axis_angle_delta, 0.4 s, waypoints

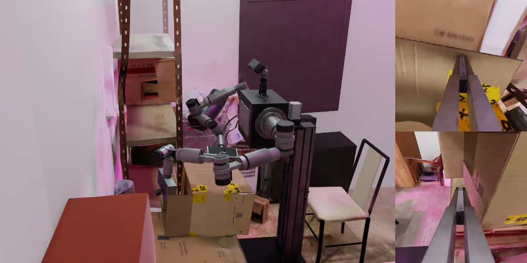R 219 154 212, 9 94 -33, 99 -7 8, 0. L 517 276 103, 9 -7 -99, 25 -97 9, 0. Camera 527 1773 1033, -10 -93 -34, -99 11 0

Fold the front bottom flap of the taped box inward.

right position: -2.1 -1.3 6.9; rotation: 0.04 -0.10 0.99 6.2
left position: -0.1 0.0 -0.2; rotation: 0.39 0.33 -0.86 0.7
